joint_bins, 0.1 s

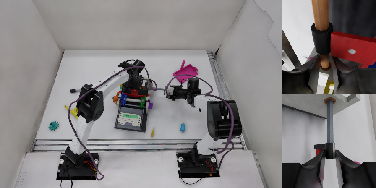R joints 2 94 42 12 -48 -76, 389 -182 84, 47 77 -43, 77 -12 63, 18. L joints -37 130 116 -60 -5 64, 426 49 86, 28 -9 -95, -94 15 -30, 24. Camera -170 -14 946, 53 -1 -85, -1 -100 0

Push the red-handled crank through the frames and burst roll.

130 128 127 132 130 129 0 128 128 128 128 128 128 63
